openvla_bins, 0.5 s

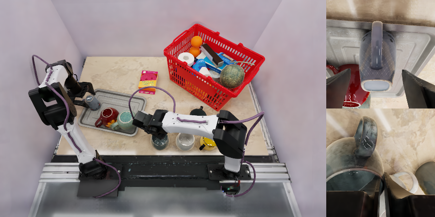R 2 118 821, 0 13 99, 53 -84 11, 7. L -412 -48 914, 2 49 87, 13 -87 48, 83. Camera 855, 0 -48 -88

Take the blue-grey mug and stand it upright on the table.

128 129 128 129 127 128 2 128 133 136 128 128 128 244
